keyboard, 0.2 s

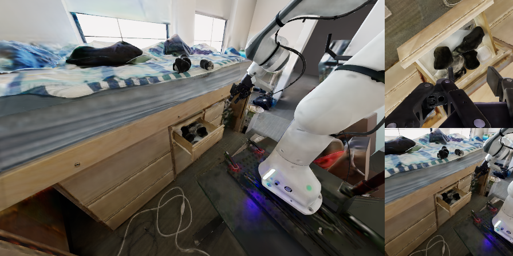R 266 300 709, -41 91 7, -89 -38 -26, 46. Camera 111, 2 59 81, 100 -4 0

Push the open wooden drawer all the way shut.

> d2 f20 w3 e2 j1 x10
